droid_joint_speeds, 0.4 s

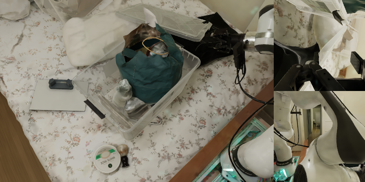R joints -13 12 -37 -137 93 118 -53, 488 -291 263, 83 31 -47, 42 22 88, 58. Camera 186 427 1069, 35 -29 -89, -64 -77 -1

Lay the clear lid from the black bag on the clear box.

[-0.45, 0.63, 0.30, 0.06, 0.76, -0.94, 0.09, 0.35]
